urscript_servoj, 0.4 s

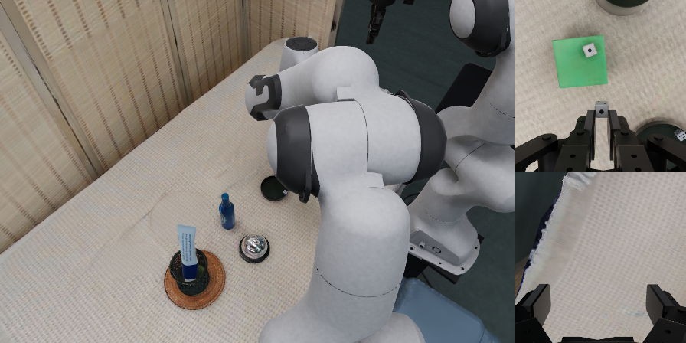R joints -115 -9 78 -124 10 122 64, 437 -551 266, 1 1 -100, -48 88 0, 72. L joints -46 21 1 -116 -1 138 25, 428 -173 120, 0 -1 -100, -91 41 -1, 9. Camera 24 422 986, 38 -42 -83, -74 -67 1
servoj([-1.9987, -0.1508, 1.3619, -2.1614, 0.1820, 2.1220, 1.1169]) # right
rq_move(39) # right
servoj([-0.7951, 0.3747, 0.0165, -2.0278, -0.0153, 2.4110, 0.4392]) # left
rq_move(227) # left

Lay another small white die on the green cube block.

rq_move(38) # right
servoj([-0.8172, 0.5488, 0.0161, -1.8275, -0.0182, 2.3709, 0.3949]) # left
rq_move(254) # left
